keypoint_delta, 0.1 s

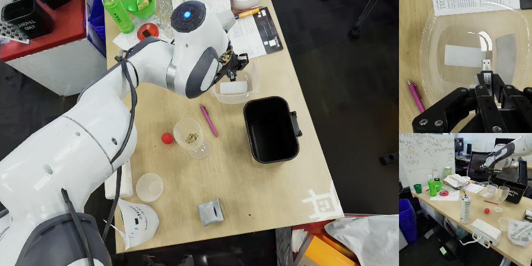R -12 673 404, 19 96 21, 97 -21 7, 17. Camera 825, -16 94 29, 99 17 0

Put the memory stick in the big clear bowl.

R517533502532493508499499500
